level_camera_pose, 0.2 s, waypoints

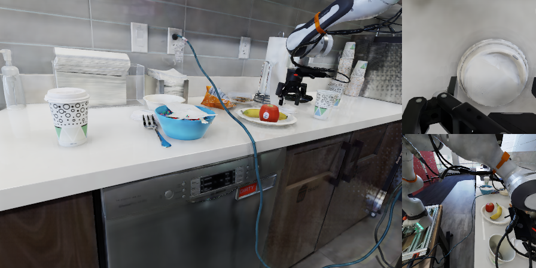R 431 222 1071, 1 100 0, -94 1 -33, 89. Camera 247, 3 35 94, 100 -9 0
R608555518501600500406501467089

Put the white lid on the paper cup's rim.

R608555518500600500406500467088
